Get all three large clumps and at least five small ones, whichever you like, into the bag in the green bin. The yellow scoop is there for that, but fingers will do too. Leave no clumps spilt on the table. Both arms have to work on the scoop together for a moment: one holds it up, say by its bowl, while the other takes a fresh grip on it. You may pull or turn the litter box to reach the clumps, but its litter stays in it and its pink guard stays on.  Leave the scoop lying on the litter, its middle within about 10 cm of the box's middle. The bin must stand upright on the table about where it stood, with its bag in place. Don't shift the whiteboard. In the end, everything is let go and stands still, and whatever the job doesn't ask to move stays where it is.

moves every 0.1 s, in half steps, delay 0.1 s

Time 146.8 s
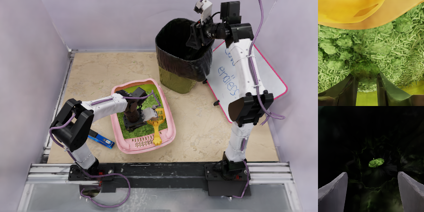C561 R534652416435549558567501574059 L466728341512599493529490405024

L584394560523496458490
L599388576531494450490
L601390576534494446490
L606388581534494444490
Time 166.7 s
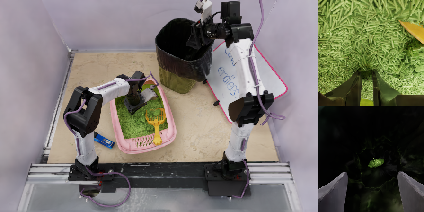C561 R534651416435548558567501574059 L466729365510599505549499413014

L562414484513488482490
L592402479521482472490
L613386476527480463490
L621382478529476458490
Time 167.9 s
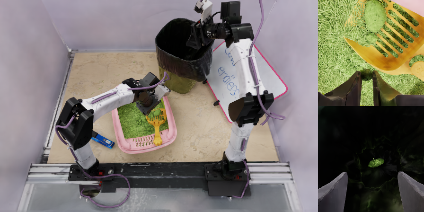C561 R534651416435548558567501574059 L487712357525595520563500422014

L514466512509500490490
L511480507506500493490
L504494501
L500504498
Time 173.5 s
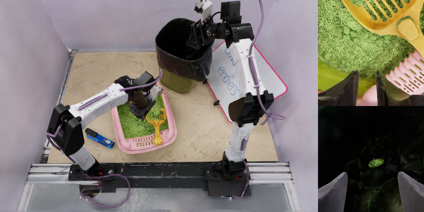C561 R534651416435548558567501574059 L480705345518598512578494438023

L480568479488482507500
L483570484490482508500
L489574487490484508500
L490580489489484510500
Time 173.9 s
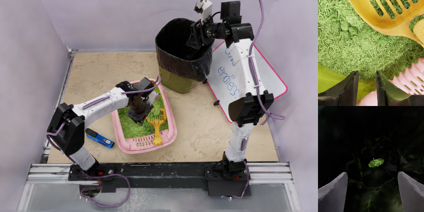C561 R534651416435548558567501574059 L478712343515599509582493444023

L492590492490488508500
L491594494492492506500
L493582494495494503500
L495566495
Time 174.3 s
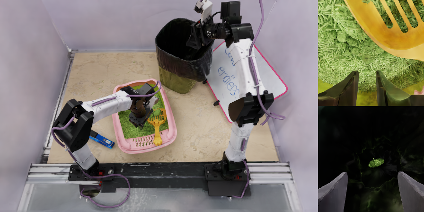C561 R534651416435548558567501574059 L477723342511599506585493448023

L497544495
L498532493
L494526490
L491524487495498505500
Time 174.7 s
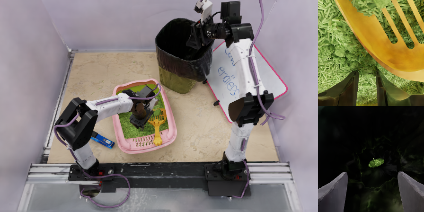C561 R534651416435548558567501574059 L478727343513599508585493448023

L487524485494498507500
L486524482494500507500
L487522485494500507500
L492512490497500505500
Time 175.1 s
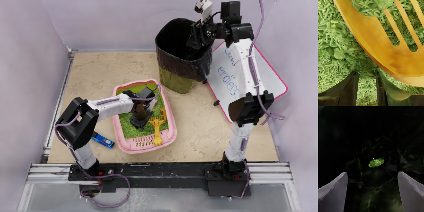C561 R534651416435548558567501574059 L477729343512599507586493449023

L495506495497500503477
L495506495497500503477
L499506494496500501486
L502506492496502499489
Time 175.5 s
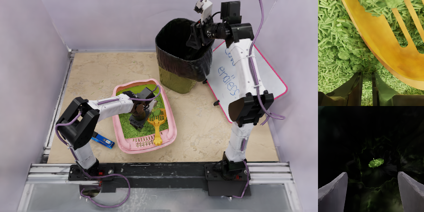C561 R534651416435548558567501574059 L476730343510599507586495450012

L502474492496500499489
L500444492496500499489
L505428503501512494490
L516418518509524488490
L524414535517536481490
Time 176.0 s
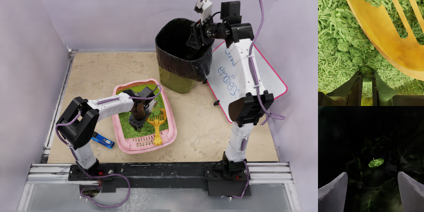C561 R534651416435548558567501574059 L475728342508600504586495449012

L531410541522544477490
L537412544525548475490
L538416546525548475490
L541424545525546475490
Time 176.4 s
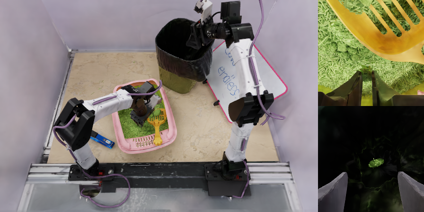C561 R534651416435548558567501574059 L478721345515599506577492436012

L539430542524542477490
L536436538522536479490
L531444532519526480490
L531446532519522482490
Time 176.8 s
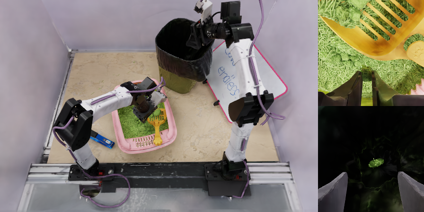C561 R534651416435548558567501574059 L483717349524597508562491422012

L529450532519520482490
L533450535519520482490
L535450535519518480490
L535452535519518482490
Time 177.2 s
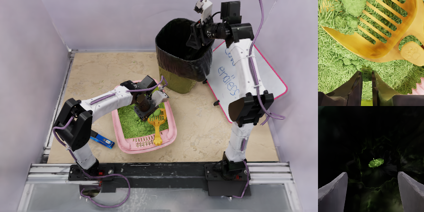C561 R534651416435548558567501574059 L484715350527596508556491417012

L535452535519518482490
L531456532516514483490
L528460527514512485490
L523464524512508486490
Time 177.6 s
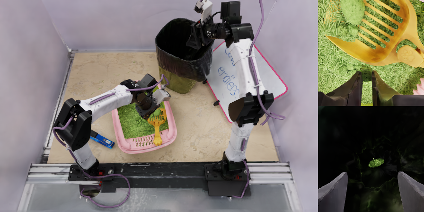C561 R534651416435548558567501574059 L487714352531595509551492414012

L521464524511506488490
L519464523511506488490
L519466523511504488490
L516470518511504490490
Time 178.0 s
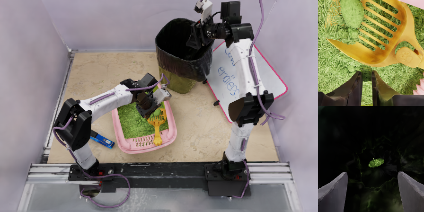C561 R534651416435548558567501574059 L488712352533594510549492413012

L509480513508502494490
L504484507505502495490
L501488502
L501488502
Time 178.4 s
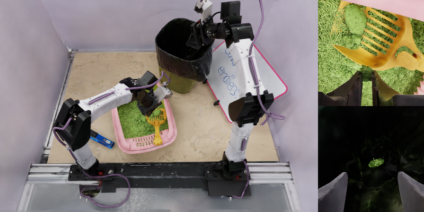C561 R534651416435548558567501574059 L489711354535593512547493412012

L500490500
L500492500
L498494500
hold
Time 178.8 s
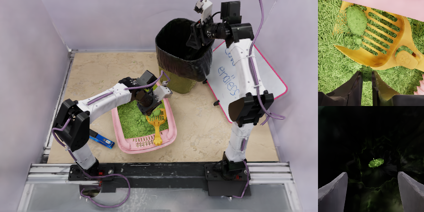C561 R534651416435548558567501574059 L489709355537592513547494412012

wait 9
L505522520
L510542542
L512544544
L513562540
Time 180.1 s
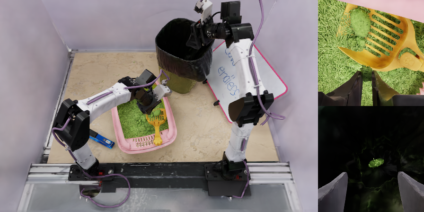C561 R534651416435548558567501574059 L489710357537592514548494412012

L513566530
L513554522
L507552512
L501544502
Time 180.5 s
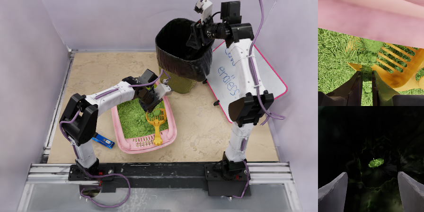C561 R534651416435548558567501574059 L491716362538591515548495412012

L499536496495500505490
L499532496495500505514
L498532493495500505509
L496532493493500504508
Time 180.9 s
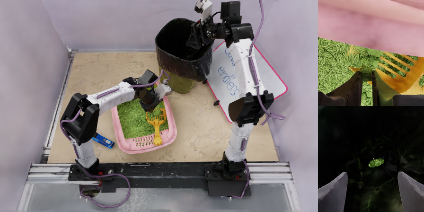C561 R534651416435548558567501574059 L492717363539591516548495412017

L496532493492500506500
L494530490492500506500
L496520493495500505500
L497506495
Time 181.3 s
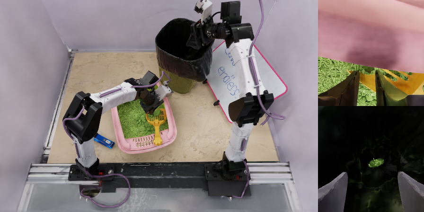C561 R534651416435548558567501574059 L491720363537592514548494412021

L497472497
L495446497
L487442495501516502514
L484438496505532503514
